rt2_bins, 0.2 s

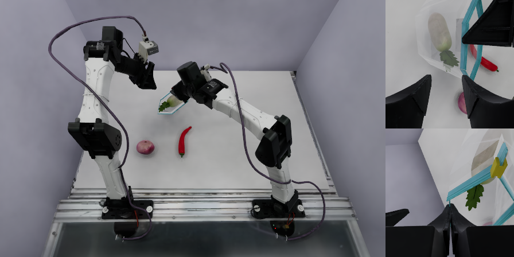R 432 119 232, 71 38 -59, -35 -53 -77, 1. L 431 203 281, 34 -66 -67, -81 -57 14, 45. Camera -117 43 856, 50 0 -86, -1 -100 0

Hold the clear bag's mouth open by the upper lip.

0 128 128 128 128 128 128 255 128 128 128 128 128 128 125
